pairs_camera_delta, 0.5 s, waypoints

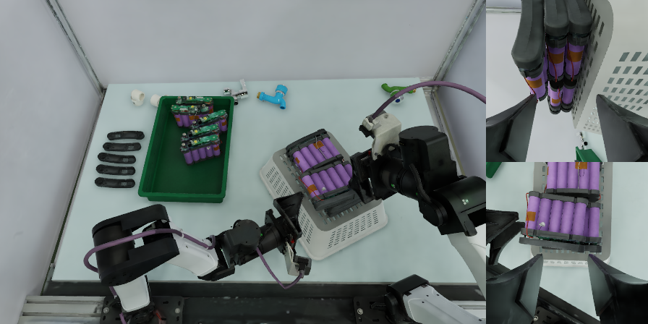R 250 30 769, -34 -23 91, 88 -43 22, 50. L 132 109 899, 87 -36 33, -2 64 76, 67. Camera 963, -6 -54 -84

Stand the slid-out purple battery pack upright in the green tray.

R: position x=+0 y=+0 z=+0 rotation rx=-0.1 ry=+0.0 rz=+0.0 | L: position x=-2 y=-18 z=-23 rotation rx=+2.6 ry=+3.6 rz=-3.6 grip=+1
